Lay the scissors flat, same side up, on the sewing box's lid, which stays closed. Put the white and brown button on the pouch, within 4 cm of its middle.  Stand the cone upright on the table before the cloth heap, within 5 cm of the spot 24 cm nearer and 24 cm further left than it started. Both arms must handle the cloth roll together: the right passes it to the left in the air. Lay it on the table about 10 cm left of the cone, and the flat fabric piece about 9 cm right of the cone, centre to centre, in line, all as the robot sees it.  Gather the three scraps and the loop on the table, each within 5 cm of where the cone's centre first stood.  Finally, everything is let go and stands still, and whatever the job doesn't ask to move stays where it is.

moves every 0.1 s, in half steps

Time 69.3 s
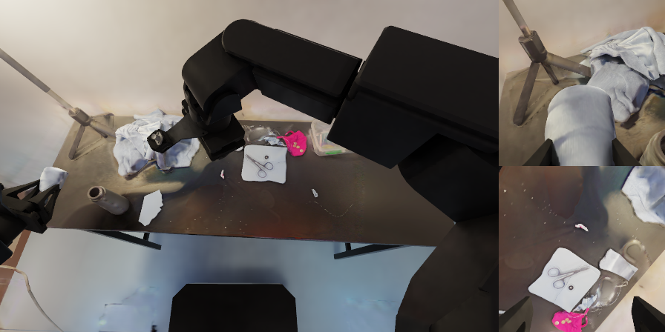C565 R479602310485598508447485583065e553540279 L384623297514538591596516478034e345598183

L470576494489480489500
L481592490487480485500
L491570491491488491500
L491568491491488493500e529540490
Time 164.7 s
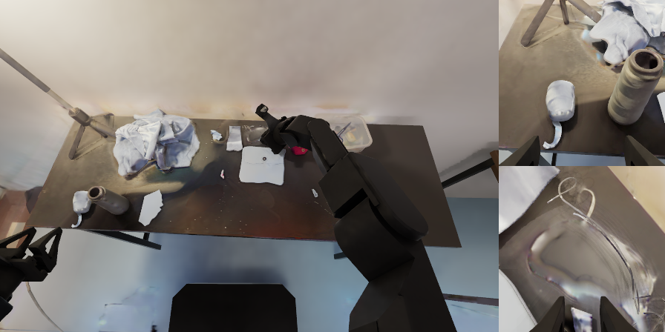C565 R508664352453581536562501578023e555592271 L386629273499550587600500501055e355603161

R514504503
R514502503
R514502503
R514500503
R514500503
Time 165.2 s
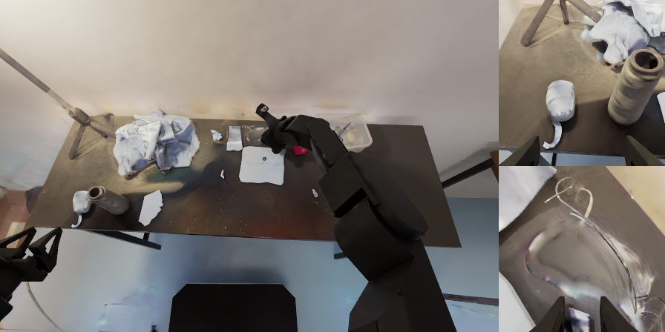C565 R508664352454581536562501578023e555592271 L386629273499550587600500501055e355603161

R512502501
R510502501
R508500501
R508500501
R506500501500500500495
R506500501500500500495
R506500501500502500495
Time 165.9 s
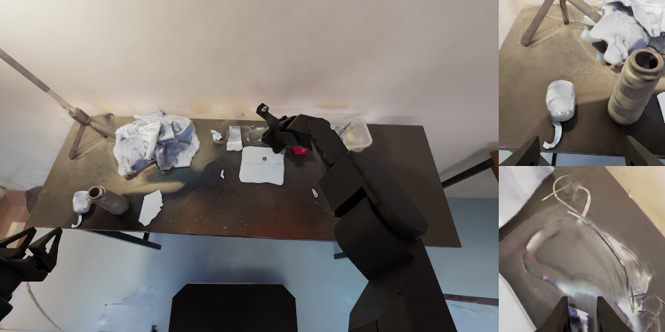C565 R508664352454581536563501578019e555592271 L386629273499550587600500501055e355603161

R504500500500500500495
R502498500502500500495
R502498500500500500495
R500498498500500502495
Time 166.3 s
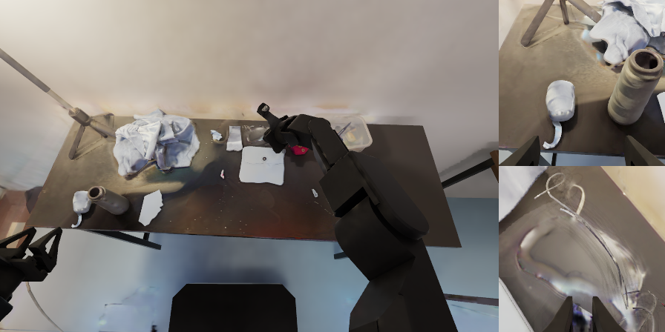C565 R509664353455581537563500577012e555591271 L386629273499550587600500501055e355603161

R498498500500500502495
R498498500500498502495
R498498500500500502495
R500500500500500500508
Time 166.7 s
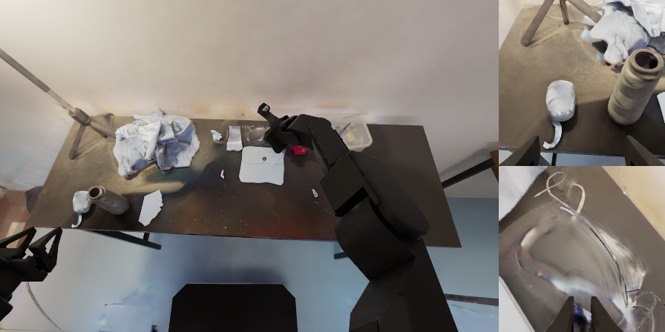C565 R509664353455581536563500578011e555591271 L386629273499550587600500501055e355603161

hold
R496498500
hold
R498482500
R500464498
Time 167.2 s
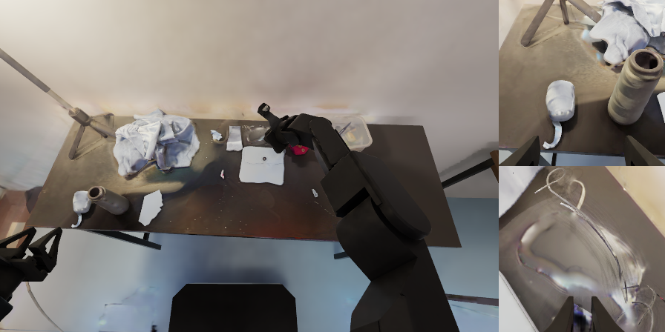C565 R510663352456583535563500578011e557591270 L386629273499550587600500501055e355603161

R498444498
R494436498504498504500
R488456499503498506500
R484478501504498504500
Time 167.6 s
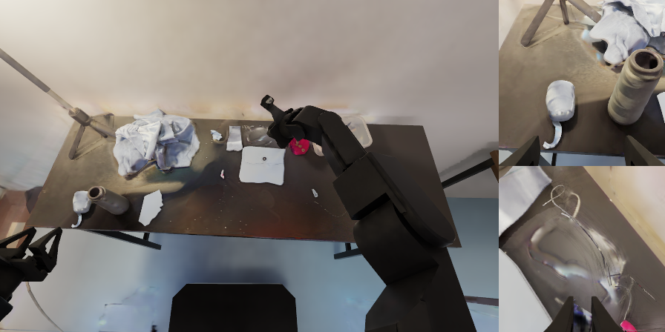C565 R512655352456582536563500578011e562590268 L386629273499550587600500501055e355603161

R486492499
R488494499
R490496499
R494498499
